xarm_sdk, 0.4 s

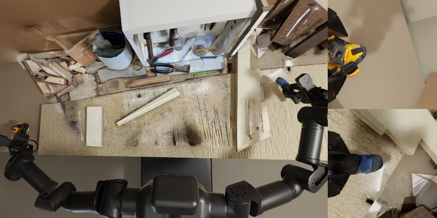R 509 -611 98, 35 11 -93, 62 -77 14, 36. L 264 932 57, 37 60 -71, 85 -52 0, 70. Camera 278 -17 1201, 11 7 -99, 1 -100 -7
right.set_servo_cartesian([509.1, -610.5, 98.0, 171.6, -19.7, 41.4])
right.set_gripper_position(285)
left.set_servo_cartesian([263.8, 931.8, 57.1, 179.8, -44.9, 58.9])
left.set_gripper_position(554)

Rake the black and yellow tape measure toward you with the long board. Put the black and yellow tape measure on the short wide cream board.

right.set_servo_cartesian([584.4, -448.0, 182.2, 159.7, -18.0, 66.3])
right.set_gripper_position(0)
left.set_servo_cartesian([263.8, 931.8, 57.1, 179.6, -44.9, 59.0])
left.set_gripper_position(229)
